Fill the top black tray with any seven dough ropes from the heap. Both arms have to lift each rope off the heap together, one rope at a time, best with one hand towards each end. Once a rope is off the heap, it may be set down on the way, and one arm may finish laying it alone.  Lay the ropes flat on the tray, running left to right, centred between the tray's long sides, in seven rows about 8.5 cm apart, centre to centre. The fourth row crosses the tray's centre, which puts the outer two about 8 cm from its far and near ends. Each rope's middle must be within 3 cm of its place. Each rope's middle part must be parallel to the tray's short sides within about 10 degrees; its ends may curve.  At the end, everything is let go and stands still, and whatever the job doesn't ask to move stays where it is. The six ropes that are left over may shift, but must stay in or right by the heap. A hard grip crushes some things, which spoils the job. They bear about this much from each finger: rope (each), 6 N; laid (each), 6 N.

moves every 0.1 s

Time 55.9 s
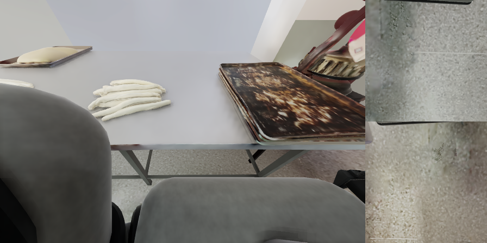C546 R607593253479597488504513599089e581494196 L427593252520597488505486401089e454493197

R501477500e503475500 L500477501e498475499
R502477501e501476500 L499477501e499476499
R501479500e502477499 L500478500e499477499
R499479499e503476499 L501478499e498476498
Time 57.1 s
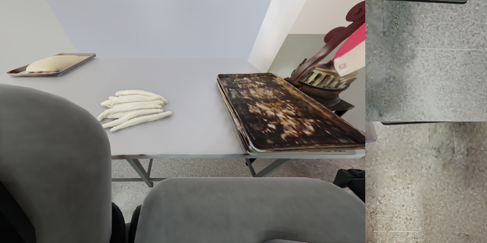C546 R607593254479597489504512599089e581494196 L427593253520597488505487401089e454493197

Re503496500 Le497497499
Re503497500 Le497497499
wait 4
B504503500
B508505500
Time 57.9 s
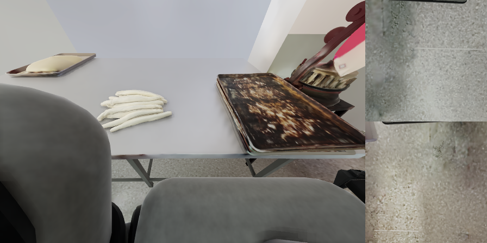C546 R607593253480597488504513599089e581494196 L427593253520597488505487401089e454493197

B512508500
B515509500
B516510500
B516510500
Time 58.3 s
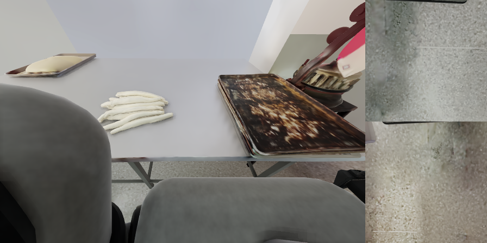C546 R607593253480597488504513599089e581494196 L427593253520597488505487401089e454493197

B516510500
B516509500
B516509500
B516509500
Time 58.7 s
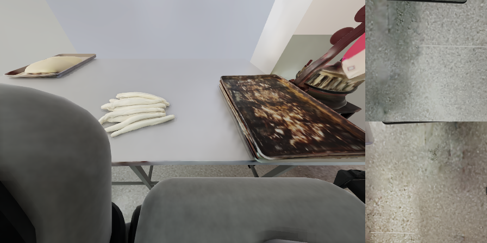C546 R607593253480597488504513599089e581494196 L427593253520597488505487401089e454493197

B516509500
B516510500
B516510500
B516510500
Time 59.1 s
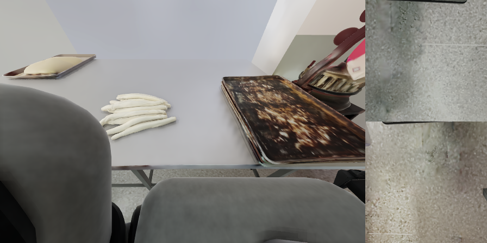C546 R607593253480597488504513599089e581494196 L427593253520597488505487401089e454493197

B517510500
B517509500
B517509500
B516509500
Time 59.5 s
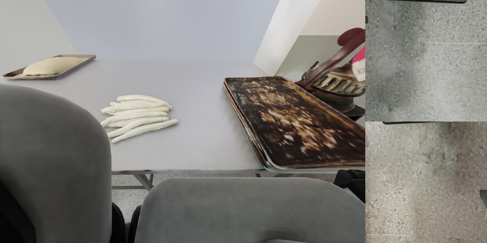C546 R607593253480597488504513599089e581494196 L427593253520597488505487401089e454493197

B516510500
B516510500
B516510500
B516510500
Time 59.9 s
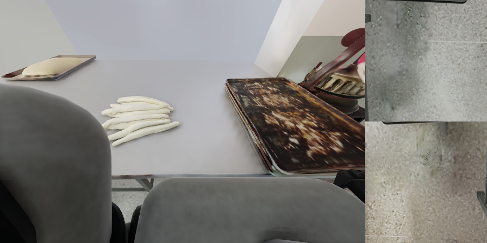C546 R607593253480597488504513599089e581494196 L427593253520597488505487401089e454493197

B516510500
B516509500
B516509500
B512507500
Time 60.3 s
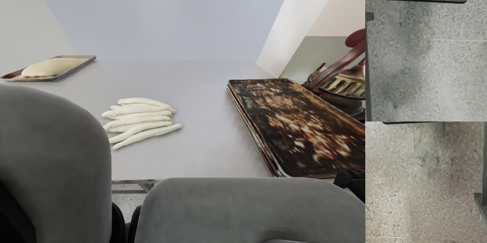C546 R607593253480597488504513599089e581494195 L427593253520597488505487401089e454493197

B508505500
hold
hold
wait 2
R501494506 L499494506501499500500
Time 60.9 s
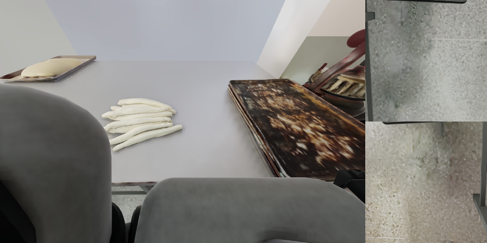C546 R608593253480597489504512599089e581494196 L427593253520597488505487401089e454493197

R503489511 L498489512501499499500
R505479524502499499500 L497479526502497497500
R506473532503499499500e512505498 L496472534502496496500e485503502
R508468544505499500460e521506504 L495468544503496495460e479504507
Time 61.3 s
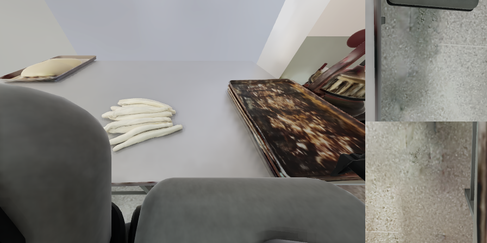C546 R610584263481598491503510599082e585494198 L426584263524597491508489401082e450493199

R510466553506499500460 L495465551504495495460
R515473559505499499470 L495469555503495495471
R512482560504498500490 L496475552502495494491
R512490563503498501500 L496480552502496494500
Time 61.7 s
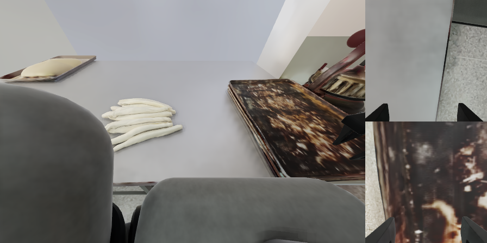C546 R616574284484599499502502600044e596496205 L424572282530595498514493401045e441494205

R512494565503498501500 L496483553503496495500
R512496566503498501500 L497484554502496495500
R511497566503498501500 L497484553502496494500
R511497566503499501500 L497484553502496494500
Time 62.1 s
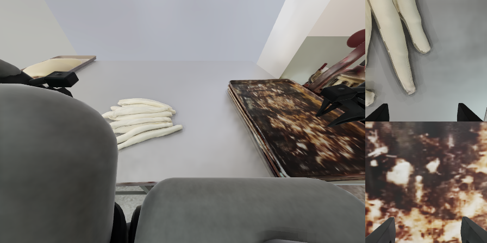C546 R623571311485599504499496600044e610500223 L421564304535593504520497402045e430497217

R511497565503499501500 L497485553502496494500
R511497565503498501500 L498485554503496494500
R512498565502498500500 L498486553502496494500
R509500558502499500500 L499487547502497494500
